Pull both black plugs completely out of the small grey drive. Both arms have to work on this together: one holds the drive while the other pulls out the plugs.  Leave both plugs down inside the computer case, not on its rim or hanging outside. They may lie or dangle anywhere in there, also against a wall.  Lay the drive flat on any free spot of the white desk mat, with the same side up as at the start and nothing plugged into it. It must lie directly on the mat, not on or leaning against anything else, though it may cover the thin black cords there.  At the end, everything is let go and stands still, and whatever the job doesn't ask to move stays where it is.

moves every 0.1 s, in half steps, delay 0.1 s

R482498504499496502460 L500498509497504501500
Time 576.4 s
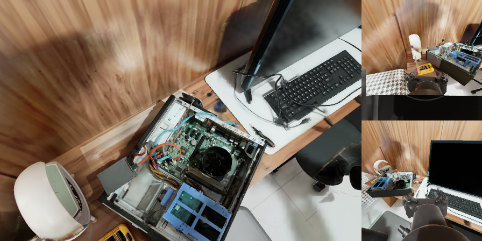C566 R622631305433558547557499582090e696599183 L458667199474556579595501531090e535628076

R464496508499492502460 L497494519495508502500
R431490515500484504462e525460563 L494488540491516504500
R407486520499476506481e529446589 L491484554488522505500e356488493
R397494515496472503492 L489478567485528506500e303442489
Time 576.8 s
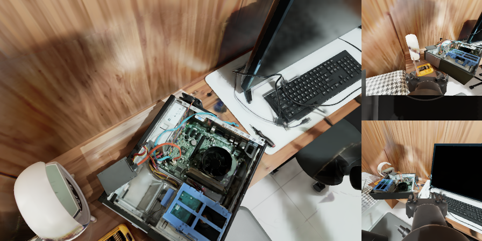C566 R611629308427556540549501587044e698596192 L457664207481560578598504521090e518625077

R393490513498472504500 L488482569483530507500
R388488505496472503500e508466611 L485484569483530507500
R387488503496474503500e502460615 L484486567481530506500e311382555
R387492494498472499500 L483486566480530507500e336384575
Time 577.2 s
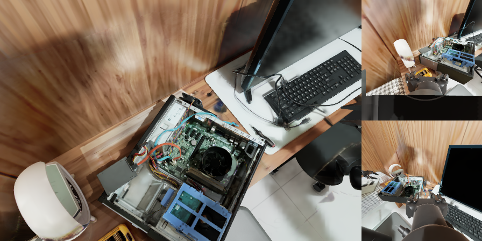C566 R590626310420554525533504594043e700590213 L456660221496568573600508498090e479608082

R389492490498472499500 L482482567482530508500
R389488486496472498500 L481480569485528508500
R390488481497472496500 L479482568485528508500
R389488474498472495500e461478613 L479484568482530508500
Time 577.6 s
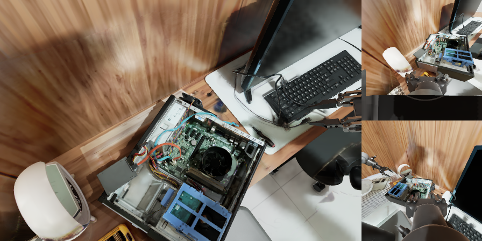C566 R569624307418556509515506599043e696586235 L454656235508577564596511475090e453584102

R389490470498472495500e453480611 L476486569482530508500
R391498462498472492500 L478492566482530508500
R393502458499474490500 L478498561480530507500
R394500452500472491500 L481502560482530508500
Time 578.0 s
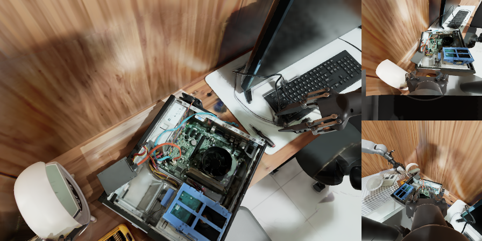C566 R549624301421561494498507600043e686583256 L452655248518585550587510452090e443562128

R397500447501472489500 L480506558484528509500
R402506442503472486500 L484510555482528508500e508444632
R402508438504472484500 L485508558483530507500e516454634
R406514433505474482500 L479510559482530508500
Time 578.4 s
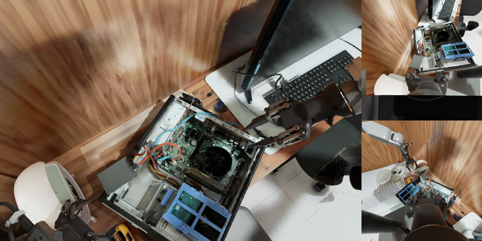C566 R530625290429568480481508598043e670578273 L451655259523591534573507432090e444551155

R414518433507474479500 L475514559482528508500
R421524432511474476500 L477512560485526508500
R425530432514474474500 L475512559487522507500
R440534438516478475500e370394525 L473512549493514505500
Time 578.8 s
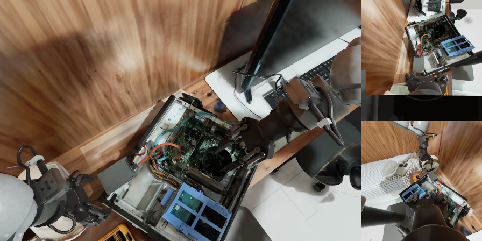C566 R514630277444579473466508594043e649562285 L448658270524595517558500418090e448550177

R452532447514480478500 L475510541496508503500
R470526463511486483500 L479508527
R478520474507490488500e433442493 L487506520499502502500
R490510490504496493500e462460491 L493502510
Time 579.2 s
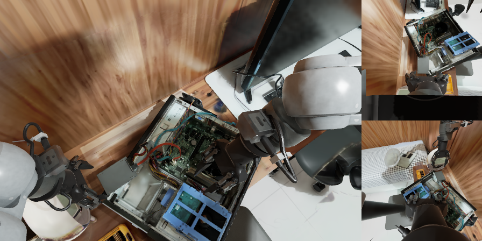C566 R507635269456586474458506590043e632550287 L444660276524596515554499416090e451553187

R497504501 L497500505
hold
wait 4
L504514505
L509530509
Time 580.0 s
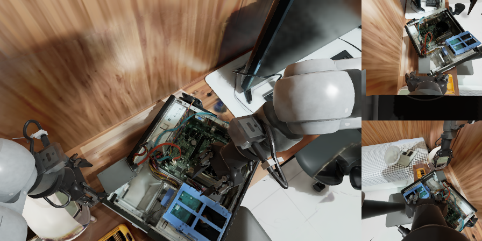C566 R507636269458587475457505590043e628546286 L444661277524596515554499416090e452555189

L513554514500498500500
L516570518
L516566513
L513552509
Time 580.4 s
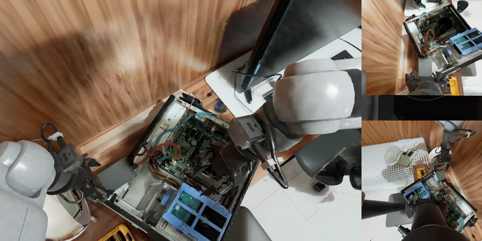C566 R507636269458587475457505590043e628546286 L447673280524596514554499416090e452560193

L507534508
L506524506
L503510504
hold
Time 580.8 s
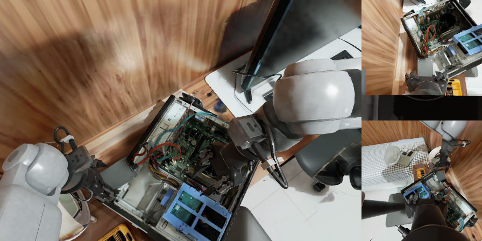C566 R507636269458587475457505590043e628546286 L449679280523596514555499416090e452563195

hold
hold
hold
L499500502500498500460
L500500500500498500460
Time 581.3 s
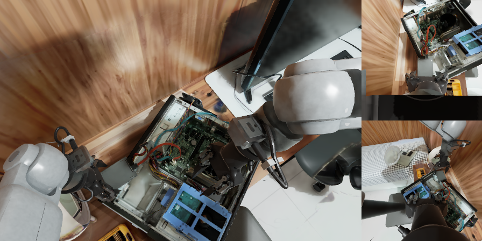C566 R507636269458587475457505590043e628546286 L449678281524596515555499416080e453564195

L500500500500498500460
L500500500500500500460
L501500498500500500460
L501500498500500500460
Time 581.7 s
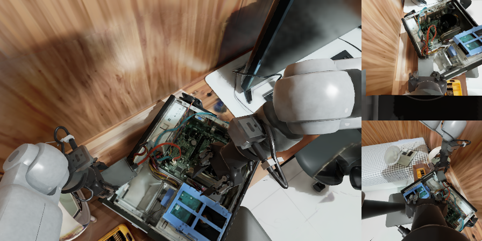C566 R507636269458587475457505590043e628546286 L449678281523596515555499417070e453563195

L500500500
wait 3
L502482496
L503462495
Re491468486 L511448488520502513490
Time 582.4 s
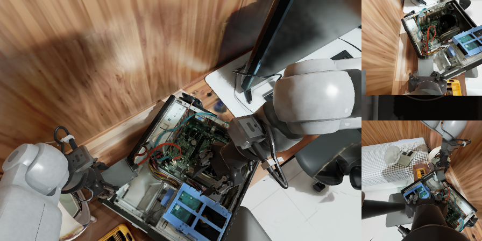C566 R507636269458587475457505590043e628545286 L449675280524596515555499417070e451560190

Re488456480 L520446479540506524490
R503500504 L543458462544510524490
L552474462546510525490
Re486458479 L550478461546508525490
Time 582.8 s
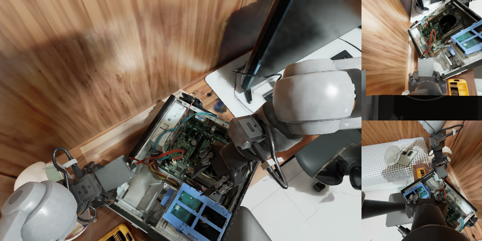C566 R507636269458587475457505590043e626540284 L450665278505589546549538422070e446552170

Re481448472 L550478463546508525490
R492508507 L548482467547510526490e478538406
R477510506 L546490466547508526490e480552423
R458522507498500504500e440474488 L541496466546506525490
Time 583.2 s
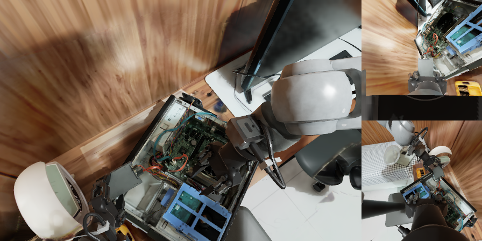C566 R505637270458587476457505590043e621536282 L455660274490565575534573441070e441557152

R443528508e424474489 L541500466546508525490
R444536515 L536500467546506525490
R439532512499500502500 L532504465546506525490
R445528509 L530504471540506522490
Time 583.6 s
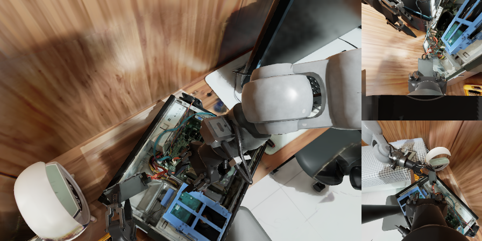C566 R494642272456586475457505590043e610535282 L462656269485531594514595471070e438570147

R452524508498502504500e440498493 L521508473534504521490
R463516505e452490488 L514506483524502515490
R479514509 L509504491516502509490
R489506508 L504500497509500505490
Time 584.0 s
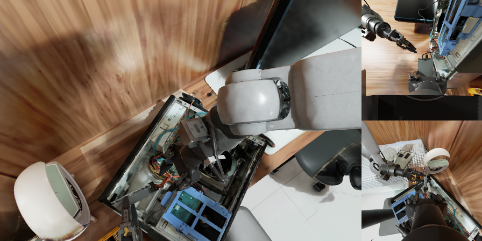C566 R486646272455586474457505590043e602537282 L465656265484511598503599489070e437580149

R495502504
hold
R498498504
R500498504
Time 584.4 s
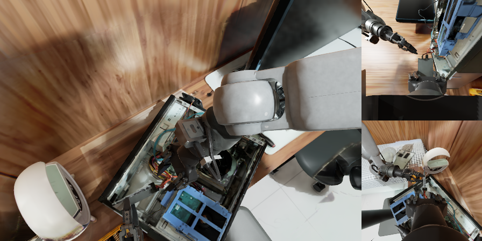C566 R486646272456586474457505590043e601537282 L465657265484510598502599490070e437582150

R500498504
R500498504
hold
hold
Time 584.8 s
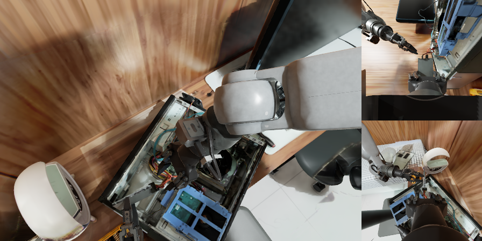C566 R486646273455586474457505590043e600536282 L465657265484510598502600490070e437582150

hold
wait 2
R492510498
R482520495
R478534490
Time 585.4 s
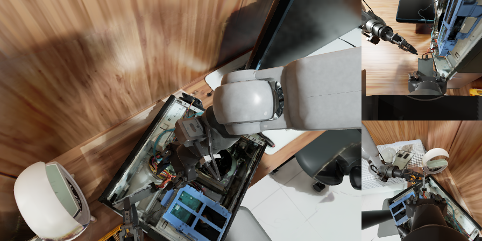C566 R484648273455585475458505591043e599537282 L465657265484510598502600490070e437582150

R475540487
R482532488
R488522489
R492510493
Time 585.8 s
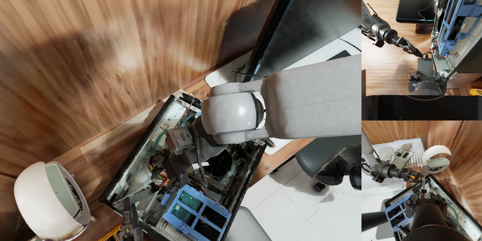C566 R481654271455586474458505590043e594540282 L465657265484510598502600490070e437582150

R495504497
hold
hold
hold
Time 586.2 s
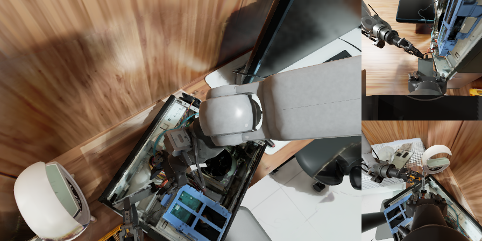C566 R480654271455585474458505590043e593541282 L465657265484510598502600490070e437582150

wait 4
R498500499500500500460
R496500498500500500460
R498500499500500500469
R498500499500500500476
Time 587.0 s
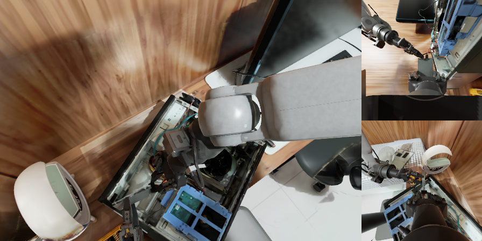C566 R480654271455585474457505590025e594541283 L465657265484510598502600490070e437582150

R498500499500500500476
R500500500500500500476
R508500502
R517500507
R527508521
R535516537500502500490
R506548560503510499490
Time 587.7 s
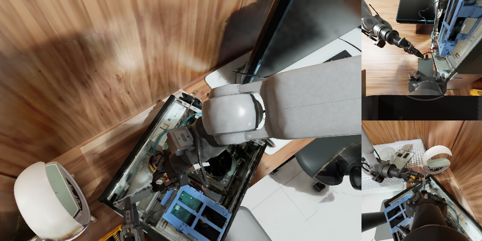C566 R483654272454585473456505590025e594543284 L466657265484510598502599490070e437582150

R472574576506516501490
R451586569506514501490
R447588564504514500490e451586519
R455600533503510499490e456594517
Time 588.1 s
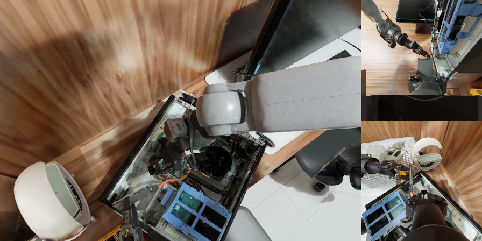C566 R475669288451585482466500594025e588553286 L465657265484510598502600490070e437582150

R462610498
R474608472
R479596471
R487568477e488566505
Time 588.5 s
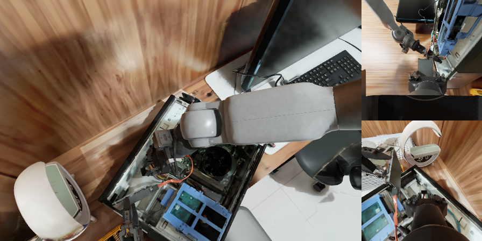C566 R468688286450585483468500595025e581568288 L465657265484510598502600490070e437582150

R492550485e499556506
R495522493
R503510504
R502500505
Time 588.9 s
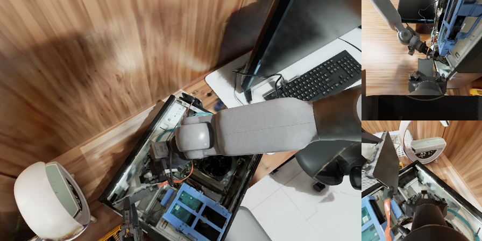C566 R467694283451585483468501595025e579575288 L465657265484510598502600490070e437582150

R503500506
R503500506
R504502505
R503500504
hold
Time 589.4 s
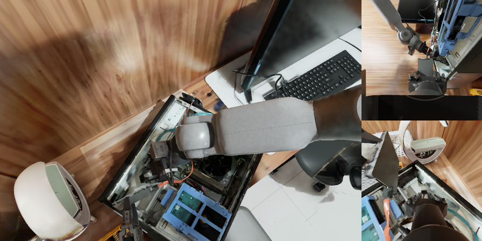C566 R467694284450585483468500595025e580575288 L465657265484510598502600490070e437582150

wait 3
R500500500500500500514
R500500500502500501511
R500500500500500500509
hold
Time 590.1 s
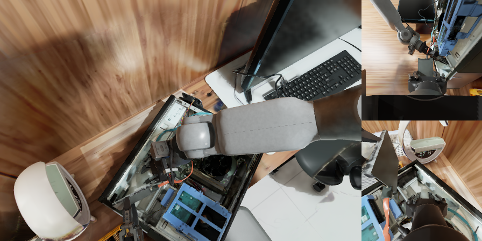C566 R467694284451585483468500595034e580575288 L465657265484510598502600490070e437582150

hold
hold
hold
hold
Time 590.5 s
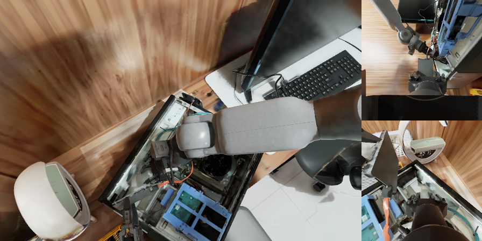C566 R467694284451585483468500595034e580575288 L465657265484510598502600490070e437582150

hold
R506478506
R511458513
R519418528
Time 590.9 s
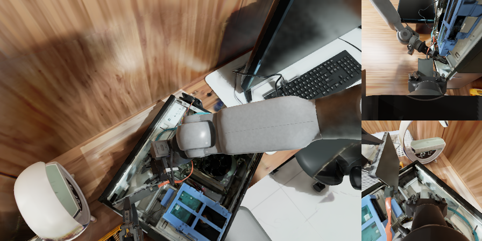C566 R468691285451585483468500595034e582572288 L465657265484510598502600490070e437582150

R524392536
R524376520501498503500e560432507
R524374497499496502500e558430502
R524376472497494501500
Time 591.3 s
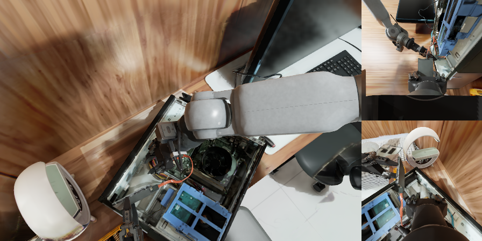C566 R474670287452586482466501594034e591560289 L465657265484510598502600490070e437582150

R523378462497492501500
R538410443497488501500
R555442432496486500500
R534500441496490498500e512470491
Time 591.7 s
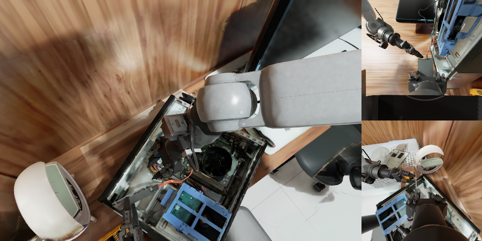C566 R481652276454585475459504591034e597550288 L465657265484510598502600490070e437582150

R499538463498494499500e474492493
R491550479
R489536483
R491518495
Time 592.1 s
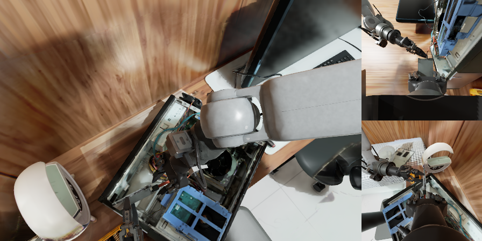C566 R481659271455585474457505590034e596548287 L465657265484510598502600490070e437582150

R497508496
hold
hold
hold
R498500504500502500466
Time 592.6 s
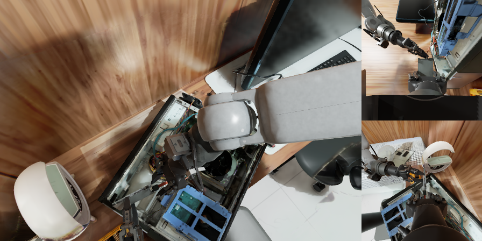C566 R480659270455585474457505590034e595549287 L465657265484510598502600490070e437582150

R497500505500500500466
R498502504500500500476
R499502502502500501488
R499502502502500501488
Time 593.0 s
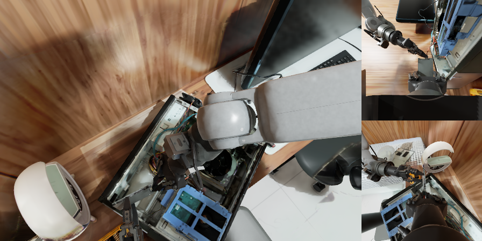C566 R480659271455585474457505590013e595549287 L465657265484510598502599490070e437582150

R499500502500500500488
R508500507
R515500510
R527506521e517486498
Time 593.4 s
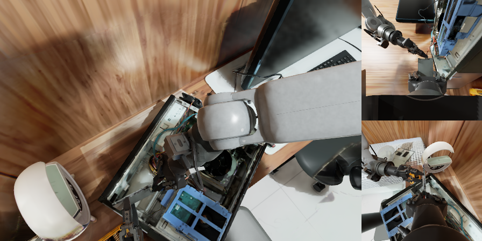C566 R481659271455585473457505590013e596549287 L465657265484510598502600490070e437582150

R536510535502504501490e523486499
R506534560504510500490
R465552572506514501490
R442564569506516501490
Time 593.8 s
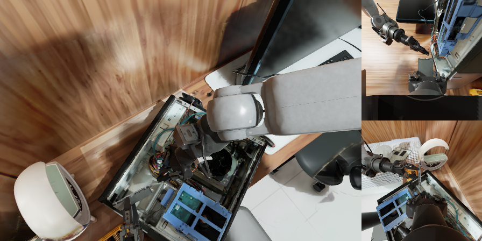C566 R481664282452585478462502592013e595551287 L465657265484510598502599490070e437582150

R438570560504514500490
R448586524502508501490
R460600490e458586507
R475602466e469586506
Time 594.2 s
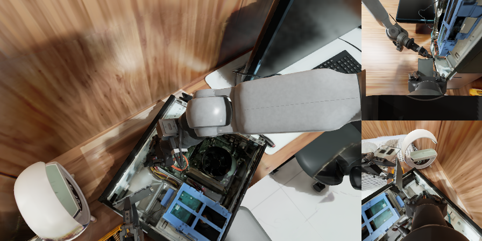C566 R471680289450585484468499595013e585563288 L465657265484510598502599490070e437582150

R480588466
R485560474
R488542480
R492518489e499526502
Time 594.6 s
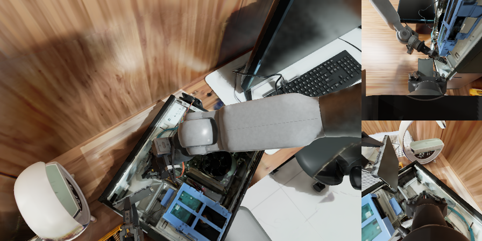C566 R468693285450585483468500595013e581574288 L465657265484510598502599490070e437582150

R497506494e505516503
R496498498
hold
hold
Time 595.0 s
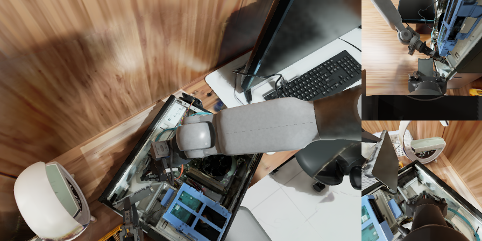C566 R467694284450585483468500595013e580576288 L465657265484510598502600490070e437582150

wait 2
R501500498500502500518
R501500498500502500518
R501500498500500500515
R500500500500500500505
